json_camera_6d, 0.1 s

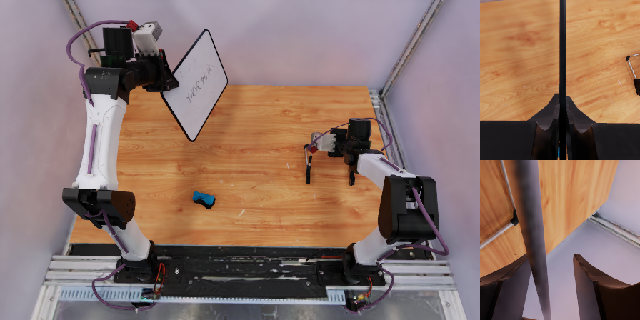R 385 -75 1045, 4 -31 95, 1 -95 -31, 44. L -180 -216 811, 45 -36 82, 89 13 -43, 5. Camera 956, 0 -51 -86
{"right": {"position": [0.385, -0.075, 1.045], "rotation": [-0.999, -0.023, 0.031, 0.012, -0.952, -0.306], "gripper": 0.044}, "left": {"position": [-0.180, -0.216, 0.811], "rotation": [-0.054, -0.923, -0.382, 0.892, 0.127, -0.433], "gripper": 0.005}}

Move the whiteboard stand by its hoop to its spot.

{"right": {"position": [0.383, -0.073, 1.046], "rotation": [-1.000, -0.020, 0.020, 0.013, -0.953, -0.303], "gripper": 0.045}, "left": {"position": [-0.180, -0.216, 0.811], "rotation": [-0.054, -0.923, -0.382, 0.892, 0.127, -0.433], "gripper": 0.000}}
